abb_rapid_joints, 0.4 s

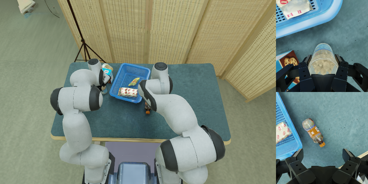R joints -9 -17 24 -144 9 128 -1, 420 -134 251, 0 1 -100, -58 -82 -1, 85. L joints -6 21 9 -124 -6 145 82, 562 281 91, -1 -1 -100, -87 49 0, 50. Camera -120 -33 1264, 48 2 -88, 4 -100 0
T_ROB_R: MoveAbsJ [-9.1,-17.1,23.8,-143.6,8.9,127.7,-1.1], vmax, fine, tool0;
T_ROB_R: g_MoveTo 85.0;
T_ROB_L: MoveAbsJ [-5.7,21.4,8.5,-123.9,-6.2,144.6,82.1], vmax, fine, tool0;
T_ROB_L: g_MoveTo 49.8;

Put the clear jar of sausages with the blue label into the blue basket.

T_ROB_L: MoveAbsJ [-6.0,15.9,9.1,-123.6,-4.1,138.8,80.6], vmax, fine, tool0;
T_ROB_L: g_MoveTo 35.0;
